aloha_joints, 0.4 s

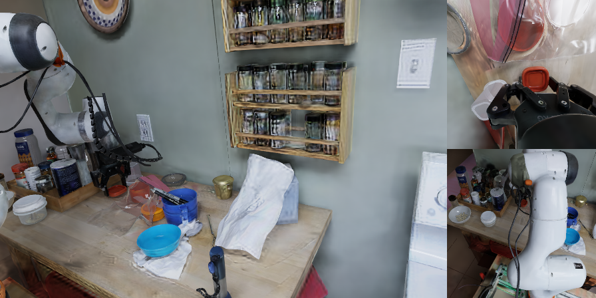R joints 24 33 7 -109 -7 142 -46, 544 315 22, -1 -1 -100, -99 16 1, 71. Camera -84 -595 521, 78 52 -34, 53 -85 -9
[0.414, 0.573, 0.118, -1.899, -0.124, 2.472, -0.806, 0.80]

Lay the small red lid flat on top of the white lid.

[0.455, 0.247, 0.185, -2.210, -0.085, 2.465, -0.717, 0.59]
